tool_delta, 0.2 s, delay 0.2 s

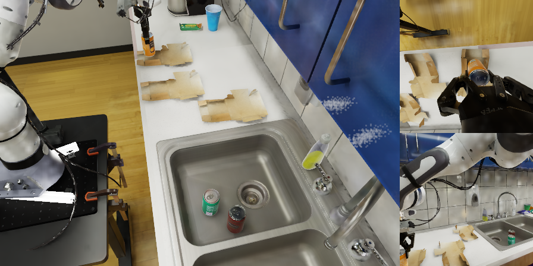R -247 673 1139, 0 100 -2, -17 2 99, 58. Camera 789, 0 77 64, 100 0 0

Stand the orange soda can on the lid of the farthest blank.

R496507522498499499460
